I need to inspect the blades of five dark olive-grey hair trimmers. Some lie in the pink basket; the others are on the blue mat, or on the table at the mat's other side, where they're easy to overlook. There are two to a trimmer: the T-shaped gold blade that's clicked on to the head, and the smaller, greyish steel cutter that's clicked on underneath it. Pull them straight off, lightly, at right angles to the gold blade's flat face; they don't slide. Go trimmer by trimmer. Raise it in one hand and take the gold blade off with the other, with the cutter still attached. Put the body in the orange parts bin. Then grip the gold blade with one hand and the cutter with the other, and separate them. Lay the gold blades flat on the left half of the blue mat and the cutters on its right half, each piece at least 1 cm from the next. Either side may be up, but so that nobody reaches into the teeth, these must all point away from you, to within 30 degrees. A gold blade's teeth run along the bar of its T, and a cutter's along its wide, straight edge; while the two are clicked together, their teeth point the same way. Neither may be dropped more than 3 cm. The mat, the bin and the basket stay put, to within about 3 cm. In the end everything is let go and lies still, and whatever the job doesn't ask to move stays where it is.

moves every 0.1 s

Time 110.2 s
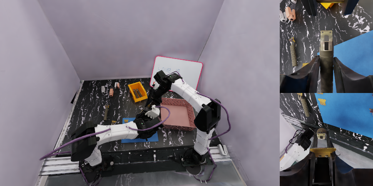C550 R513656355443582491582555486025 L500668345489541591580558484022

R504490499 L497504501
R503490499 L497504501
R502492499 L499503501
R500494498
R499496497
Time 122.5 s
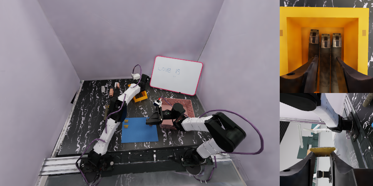C550 R509657330400501496501599515025 L495691424473569567592497540030

L502449484506503497500
L505435481507506492500
L511431476507511484500
L517435473506515478500
L517450467503517475500
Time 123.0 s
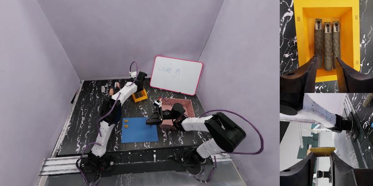C550 R509657330400501496501599515025 L495677414486571569593486533030

L517462465502519474500
L513472463501520474506
L510476462501520473506
L511474462502520472505
L513470461503520471500
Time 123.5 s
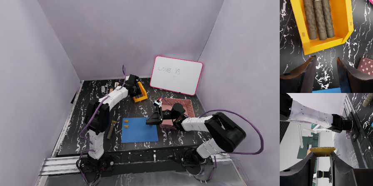C550 R509657330400501496501599515025 L496673398518574564591462518035

L515469460503521471500
L515469459503521471500
L514471457503521471500
L513472455502521470500
L512472454502521470500
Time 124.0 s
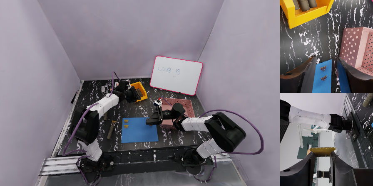C550 R509657330400501496501599515025 L497669382551566555577436505035

L512471454502522470500
L512471452503522470500
L511471450503522470500
L510472449503523471500
L508471449503523471500
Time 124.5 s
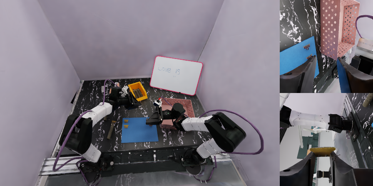C550 R509657330400501496501599515025 L499666366578547541554416496035

L507471449503523471500
L506472446502523471500
L506473446502522471500
L507473449503521472500
L505475459505518477500
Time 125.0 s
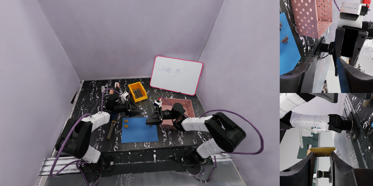C550 R509657330400501496501599515025 L501663350595522523524403493035

L508476465507516481500
L509480470507514485500
L510488471505513488500
L509494473503511491500
L508496477503509494500
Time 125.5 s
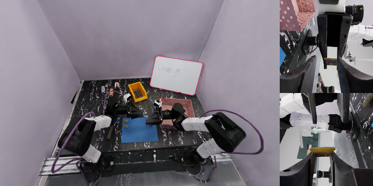C550 R509657330400501496501599515025 L504657344599507514508401488035

L507497480503508495500
L508498482503507497500
L508501483502507498500
L506503484502506499500
L505503486502505499500
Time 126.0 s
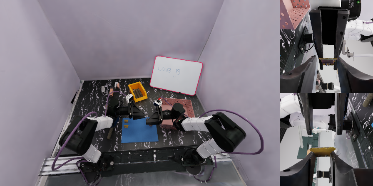C550 R509657330400501496501599515025 L507656341600504509505401487035

L504503488502504499500
L503503489502504499500
L502503490502503499500
L501503491502503499500
L501503491502503499500
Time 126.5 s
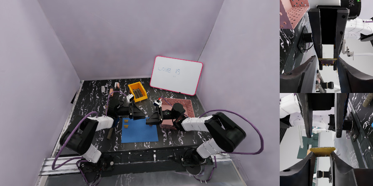C550 R509657330400501496501599515025 L508656340600503508504401486035

L501504491502503500500
L500504491
L500503493
L499501496
L500500498
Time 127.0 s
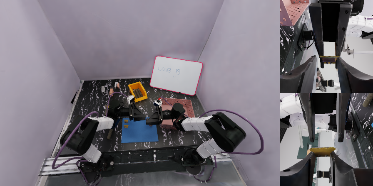C550 R509657330400501496500599515025 L508657338600503506504401486035

hold
hold
hold
hold
L500498500499500499500
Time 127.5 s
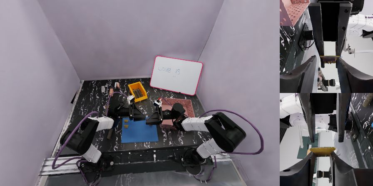C550 R509657330400501496500599515025 L508657338600503506504401485035

L501497500499501499500
L502497500
L502498500497502499500
L502498501497501499500
L501499502497501499500
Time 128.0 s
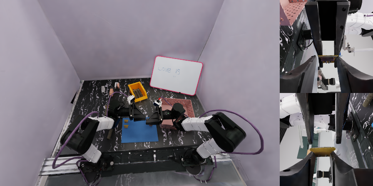C550 R509657330400501496500599515025 L508656337600502504502401484035

L501499502
L501500502
L501500502
L501499502
L501498502
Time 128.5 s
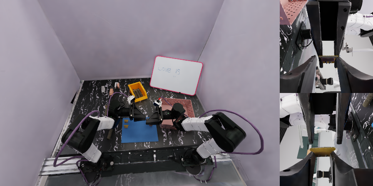C550 R509657330400501496500599515025 L508656338600502504502401487035

L501498502
L501498502
L501498502
L500498501
L500498501
L500498501
L500498501
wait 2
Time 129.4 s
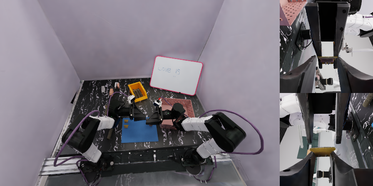C550 R509657330400501496500599515025 L509656338600501504502401487035

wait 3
L500500499
L501500498501500500500
L501501497502501500500
L503501495
L504501494502502500500
L505500492501503500500
L505500492501503500500
L505500492
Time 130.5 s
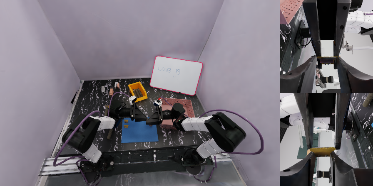C550 R509657330400501496500599515025 L510656336600501501501401486035

L504500493501502500500
L503500495
L502500497
L502500497
L501500497
L502500497
L501500497
L501500498
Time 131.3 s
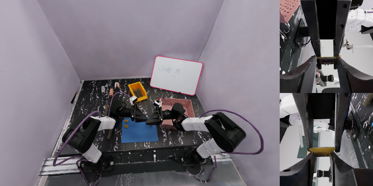C550 R509657330400501495500599515025 L511656335600501500501401485035

L501500498
L501500498
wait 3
L502500499
L502500499
L503500498
L505500498
L504500498500500500465
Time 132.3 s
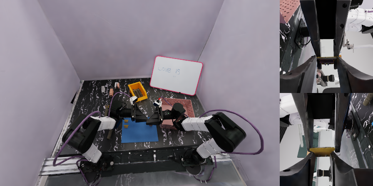C550 R510657330400501495500599515025 L511656335600501500501401484034

L504500498500500500465
L503500498500500500468
R499499501 L503500498500500500468
L503500499500500500468
L503500498
R504499502 L498500499
R509500502 L493500499
R513500502 L488501498
R516501500 L485502499
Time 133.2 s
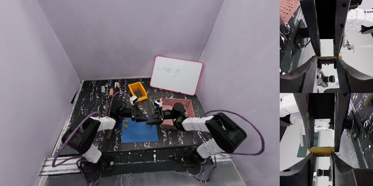C550 R510656330400501494500599516025 L511655335600501500501401483033

R518502500 L482503498
R519503500 L480505497
R516505495 L481505499
R511507490498497499490 L484505502
R512508489498496499490 L484505502
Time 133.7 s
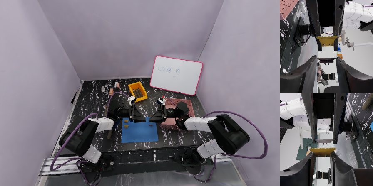C550 R514655333400500498500599517025 L508655333600501499500402482033

R513508490498497499490 L484505502
R512508490498497499490 L485506502498499501490
R509507489499497499490 L487505502498499501490
R506505489499496499490 L490506502497499501490
R505505489499497499490 L490506503497499501490
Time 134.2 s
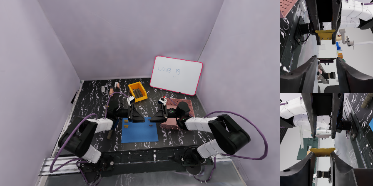C550 R516655333400500498500599516025 L507655333600500498500402482033

R505506490499497499490 L491506503497498501490
R505506490499497499490 L491506504497498501490
R505506492 L492505503497499501490
R503505495 L496502502
R502502497 L498501500
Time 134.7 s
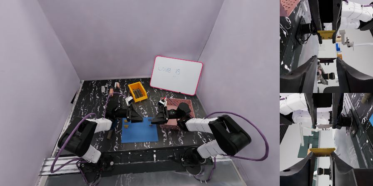C550 R518657330400501496500599515025 L504656334600501499501401483033

hold
hold
hold
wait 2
R502501501500501497490 L501504500499499503490
R504502500500501495490 L501506499499499506490
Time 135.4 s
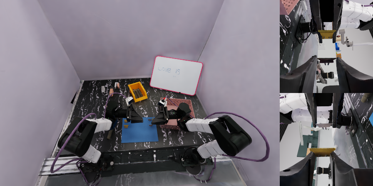C550 R518657330400502495501599516025 L504657333600502499502401486033

R511506498499502487490 L502512498499498513490
R515510497497502481490 L504515497501497519490
R519514497495502474490 L506519498502496524490
R521516496494502471490 L506525497501496528490
R524524494491503467490 L505533493499496531490
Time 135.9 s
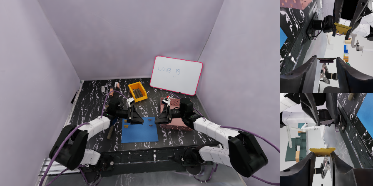C550 R523656330402519499519596521025 L505661332597523501523403488033

R529527490489503464490 L503536492499496533490
R532526487490503462490 L502534492500497534490
R533523485491503462490 L501529494501497533490
R534522482492502463490 L500527495502497533490
R534521482492502464490 L499529496501497533490
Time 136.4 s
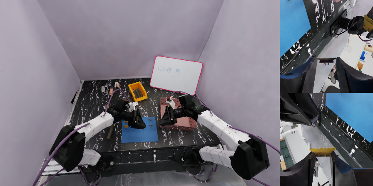C550 R532663329417555502555582515025 L507671328582557502557418494033

R533518483492502465490 L499531496501497533490
R532515485493502466490 L498531497501496533490
R531514486493502467490 L498529498501496533490
R531514486493502467490 L498527499501496533490
R531513488493503466490 L499526500501495532490
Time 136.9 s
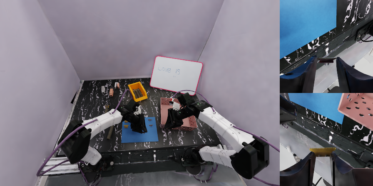C550 R543668325442582503581557511025 L508681325556583500583444496033

R531511489494503466490 L498526499501495532490
R532510489495504466490 L497525498501495532490
R533509490495505466490 L497523498501494532490
R533508490495506467490 L497523498501494532490
R533507491495506467490 L495523497501494533490
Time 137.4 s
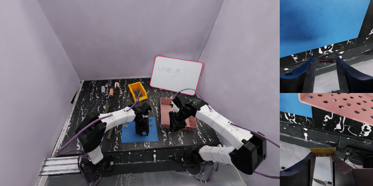C550 R552673323475597502596525510025 L510691322523597498597477500033

R528505492495506472490 L494523498501495528490
R523502494496506477490 L493521499502496523490
R518499496497505482490 L493518500502497518490
R513496497498504487490 L494510501503498512490
R509495497498503490490 L498507502503499508490
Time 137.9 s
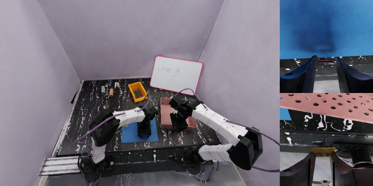C550 R558675322494600501600506508025 L509699321502600496600498504033

R506494498498503493490 L499506502503500505490
R504494498498503494490 L499508502503500505490
R503494498498503495490 L499511501502500504490
R503494498498503495490 L500512501502501504490
R503495498498502496490 L500511501502501503490
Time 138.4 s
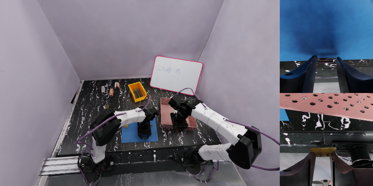C550 R559674322498600501600502506025 L509700322501600497600499504033

R503497497499501497490 L498511500502501504490
R503499497 L497511500502501504490
R501500498 L496510499502501504490
L496509498501501504490
L496508498501501504490
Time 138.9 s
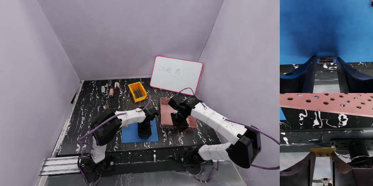C550 R560674321500600500600500505025 L509701322502600498600498504033

L496507498501501504490
L496507498501501505490
L496507498501501504490
L497505499501500503514
L498502500501500502514
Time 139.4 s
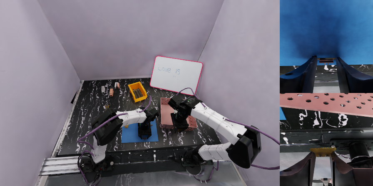C550 R560674321500600500600500505025 L510703322500600498600500504038

L498502500501500502514
L494503500500500504500
L492503500500500504500
L492503500500500504500
L492503500500500504500
L492503500500500504500
L492503500500501504500
L492503500500500504500
L492503500500500504500
L492503500500500504500
L492503500500500504500
L492503500500501504500
L492503500500501504500
L492503500500500504500
L492503500500500504500
L492503500500500504500
L492503500500501504500
L492503500500500504500
L493500500500500503500
L493497501501500502500
L495489502503500500500
L497481503504500497500
L496471504506501496500
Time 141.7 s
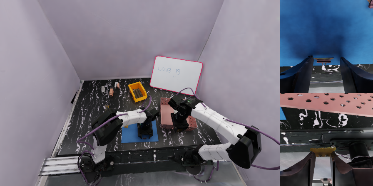C550 R560674321500600500600500505025 L510702322501600500600499504045

L495462504507501494500
R494501500 L484458507509502494500
R487502499 L471459509511502496500
R485502500 L466468509510503499500
R474503501 L459477513511503501500
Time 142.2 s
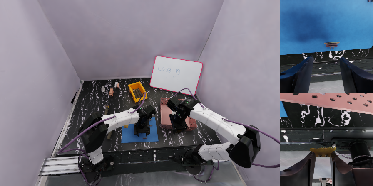C550 R557674319501600499600499508025 L504691323506599510600494503045

R465504504500504500490 L456484516513503501500
R455503506500504501490 L450489516514504502500
R462501508502505501490 L464488515513504500500
R461502509502506502490 L468488519514505498500
R459504507502506502490 L468491521515505498500
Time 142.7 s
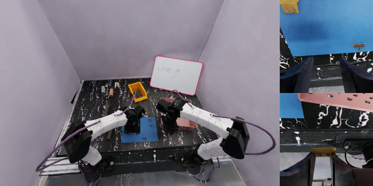C550 R545676319502600499600498509025 L488689325503598521600498500045

R452506506501505501490 L459495522516505499500
R460505506501504501490 L467493520514504499500
R460508507502505502490 L469491521515505498500
R459510507502505502490 L468492522516506499500
R453512506502505502490 L460495523517506499500
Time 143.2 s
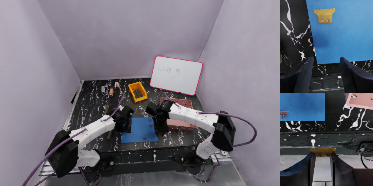C550 R531680318503600498600498509025 L473690328502595533600499497045

R460511506501504502490 L469493520515505499500
R460512506502505502490 L470492522516506499500
R459512506502505502490 L469493523516507500500
R452514505502504502490 L461495523517506500500
R460513505501503501490 L470492521515506500500
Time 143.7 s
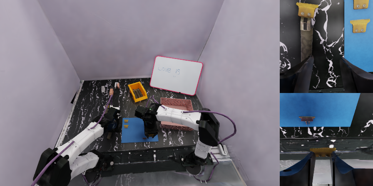C550 R516686317502600499600498508025 L456691332500589545600502497045

R461514505501504501490 L479491519514508499500
R460513506501504501490 L485491519513509499500
R453515505502504501490 L483493517512508498500
R462514504501503501490 L486492516511506498500
R467516503501503501490 L495491514509507498500
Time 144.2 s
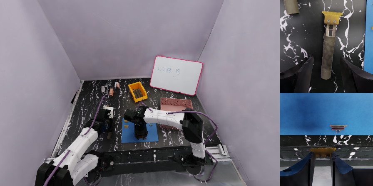C550 R502692317501600499600499508025 L447691335500585553600504494045

R473515504501504501490 L503491512508507497500
R471514506501504501490 L504492510507506497500
R472514504501503501490 L503492509506504497500
R480511503 L503491509506503497500
R487511504 L504491510506503497500
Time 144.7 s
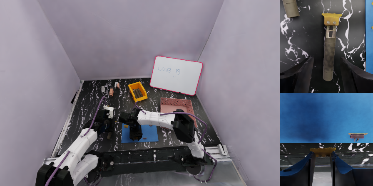C550 R494697316501600499600499507025 L447691335502584554599504491045

R491510504 L504491510506502497500
R492512505 L503492509505502497500
R493514504 L503494506504501498500
R494515503 L502496503
R495514503 L501498501
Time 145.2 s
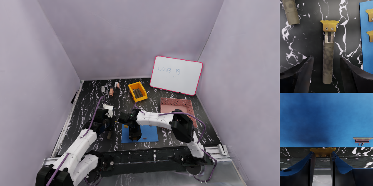C550 R492699317500600500600500507025 L448689338505581558599502489045

R497515502
R499515501
R500514501
R501512500
R503512500500502497490
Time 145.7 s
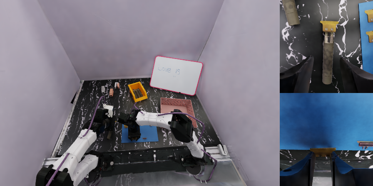C550 R491700317499600500600501507025 L448688338505581558599502489045

R503512499499502497490
R504512499499502497490
R504511500500501497490
R503507500500501498515
R501502501500501499515
